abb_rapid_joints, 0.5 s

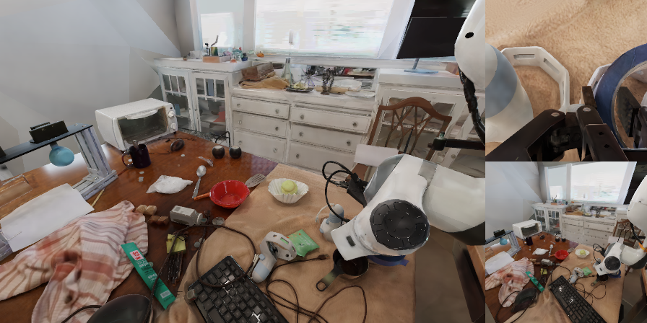R joints 20 28 -12 -146 -71 141 -11, 354 -69 68, 0 -67 -74, -100 1 0, 24. Camera 433 452 555, 45 -73 -52, -85 -52 -1
MoveAbsJ [20.3,27.8,-12.1,-146.3,-71.3,140.8,-10.9], vmax, fine, tool0;
g_MoveTo 23.8;

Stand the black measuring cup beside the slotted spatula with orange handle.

MoveAbsJ [20.6,24.9,-10.3,-147.4,-68.6,138.9,-13.0], vmax, fine, tool0;
g_MoveTo 24.1;
